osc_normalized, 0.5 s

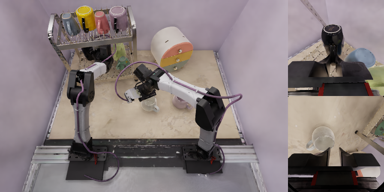R 317 -13 121, 18 26 -95, 84 45 29, 33. L 607 341 130, 66 73 -20, 74 -67 -1, 14. Camera -114 10 858, 49 -1 -87, 0 -100 1

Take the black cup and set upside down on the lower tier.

[0.035, 0.029, -0.166, 0.003, 0.000, -0.003, 0.24, -0.013, 0.005, -0.133, 0.077, -0.047, 0.009, 1.00]
